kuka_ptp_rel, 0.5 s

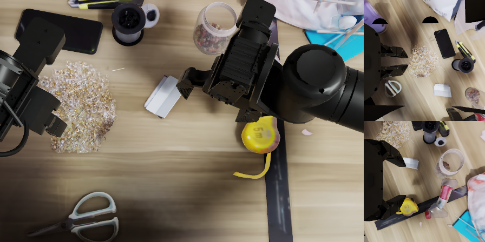R joints -81 -59 97 -121 -163 -1 -76, 371 -186 70, 0 1 -100, -42 -91 -1, 100. L joints -96 52 -104 -120 156 47 69, 332 119 103, 5 -3 -100, -49 -87 0, 25. Camera 155 -5 861, 23 -15 -96, -3 -99 14

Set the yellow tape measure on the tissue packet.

R: PTP_REL {A1 -0.69, A2 -11.67, A3 1.76, A4 -1.74, A5 4.12, A6 16.42, A7 4.03}
R: GRIP(100.1)
L: GRIP(25.8)
